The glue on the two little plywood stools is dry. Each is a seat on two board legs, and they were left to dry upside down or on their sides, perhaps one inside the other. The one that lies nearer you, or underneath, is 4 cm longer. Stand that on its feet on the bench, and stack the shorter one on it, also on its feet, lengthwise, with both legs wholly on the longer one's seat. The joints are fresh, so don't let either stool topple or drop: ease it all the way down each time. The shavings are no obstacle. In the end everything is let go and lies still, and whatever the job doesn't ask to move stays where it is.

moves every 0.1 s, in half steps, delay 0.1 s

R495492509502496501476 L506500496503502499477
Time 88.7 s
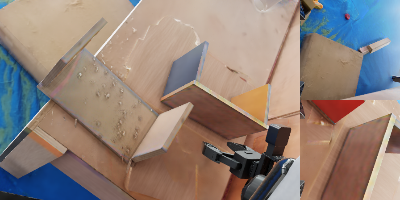C555 R650681306493582556599502511093e620640203 L489685358533560573592498460092e484641229

R490484516503492503476 L512500489505504498477
R488480521505492504480 L516504484505504498481
R491482520506492502492 L516504484505502498491e468490470
R491482520505492504500e528496505 L515504486507502498500e458488468
R493482521503492503500e533494509 L515508482506506502500
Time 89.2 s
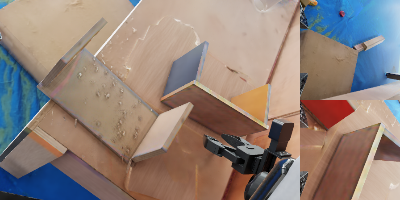C555 R647677310486580558598504517069e623640205 L492684356536555575591498458070e482640225

R495480521504492501500 L519508481507506498500
R488482523503492503500 L519506483508504496500
R490482522503492503500 L517508483505502498500e466486476
R490482524503492503500 L516506484505502498500e453482477
R490482522503492503500 L517508481506506500500
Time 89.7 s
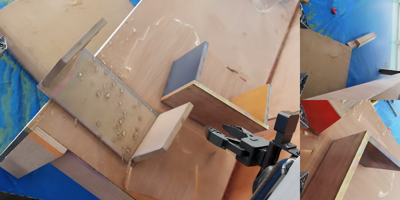C555 R645673315480578559597506524069e628639208 L496685353539549578589500455069e477638218

R490484522503494503500 L517510481505506498500
R492484523502494505500 L517510483505504498500e478488484
R491484525502494507500e526492522 L519508483508502496500e472486484
R495484526501494504500e528492524 L520510479507504498500
R496484524501494504500 L520512479507504498500
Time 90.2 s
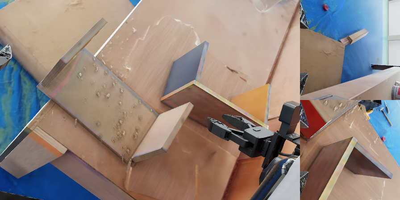C555 R642668321473576560595510530069e632638213 L501685349543543579588502452069e471635214

R493484525501494504500 L519508483510502497500
R493484525501494504500 L519512481508502496500e481490489
R496488518 L513512486e470486496
R498490518497496503500 L514510484505504498500
R498490523494496504500 L520506484510502495500
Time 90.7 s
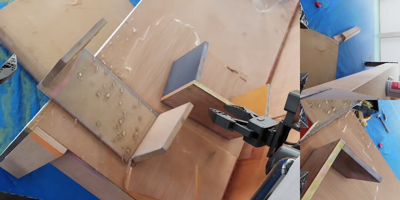C555 R641665326468575558593514534069e636636220 L505687346545536581587503450069e468633212

R500486530496496505500 L522514478510500495500
R498488529496496505500 L522514478510502495500e492496497
R500490525494496504500 L520514479508502494500e484494503
R504492525490494503500 L520516479510502495500
R510494527487494502500 L522514478511500493500
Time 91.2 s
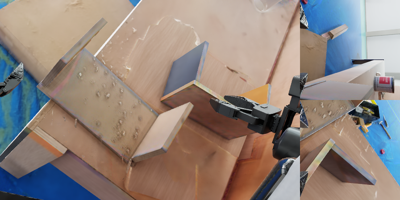C555 R641663332462576553591520536069e642632229 L510688342548525584586505449069e468633211

R511494529487496500500e525468555 L522516478512498491500
R510494527487496500500e520470552 L523512483513500492500e504506514
R516500522482494496500 L523514483513500492500e500508523
R524504521478490490500 L523514483513500492500
R523502519479490488500 L523514483512498491500
